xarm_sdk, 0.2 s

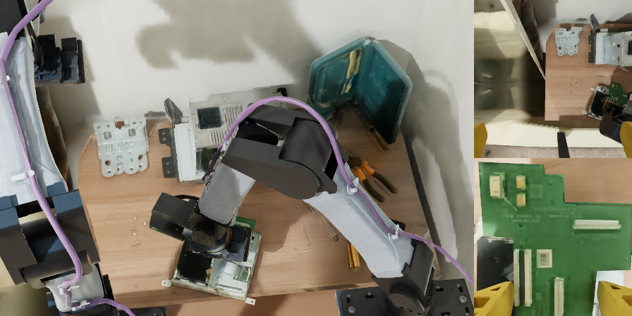R 215 34 69, 40 -13 -91, -29 -96 1, 55. L 269 282 500, 46 0 -89, 2 -100 1, 93. Camera -420 69 1242, 57 -6 -82, -10 -100 0
right.set_servo_cartesian([214.5, 33.6, 69.5, 179.7, -24.9, -16.6])
right.set_gripper_position(506)
left.set_servo_cartesian([269.2, 282.3, 499.6, 179.6, -27.7, 1.1])
left.set_gripper_position(850)

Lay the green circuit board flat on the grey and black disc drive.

right.set_servo_cartesian([199.6, 36.1, 65.2, 176.4, -22.9, -16.8])
right.set_gripper_position(454)
left.set_servo_cartesian([269.1, 282.2, 499.6, 179.6, -27.7, 1.1])
